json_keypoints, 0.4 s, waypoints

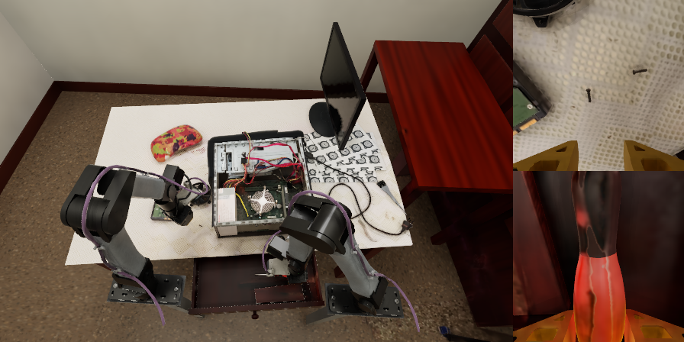R 97 -139 -26, -3 -4 -100, 100 5 -3, 25. L 245 265 83, 5 -9 -99, -51 -86 5, 23. Camera -110 -12 1003, 52 3 -85, 5 -100 0
{"right": {"points": [100.9, -133.6, 94.1, 75.2, -139.9, -25.0, 119.7, -137.7, -26.4]}, "left": {"points": [239.3, 275.3, 202.4, 234.5, 246.7, 84.0, 256.4, 283.1, 82.0]}}

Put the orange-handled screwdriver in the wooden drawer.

{"right": {"points": [104.4, -122.1, 79.6, 84.7, -124.3, -40.3, 122.3, -121.1, -40.6]}, "left": {"points": [242.8, 276.6, 183.8, 238.1, 253.6, 64.2, 258.0, 290.9, 63.8]}}
